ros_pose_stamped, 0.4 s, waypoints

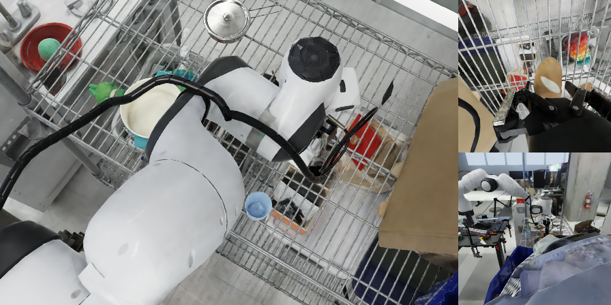R 781 -78 20, 11 0 -99, 8 100 1, 88. Camera 422 -152 953, 24 16 -96, 55 -83 0
pose: {position: {x: 0.7808, y: -0.0778, z: 0.0199}, orientation: {x: 0.039, y: 0.998, z: 0.001, w: 0.056}}
gripper: {position: 0.0884}

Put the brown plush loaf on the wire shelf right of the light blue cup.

pose: {position: {x: 0.7887, y: -0.0779, z: 0.0168}, orientation: {x: 0.038, y: 0.997, z: -0.002, w: 0.069}}
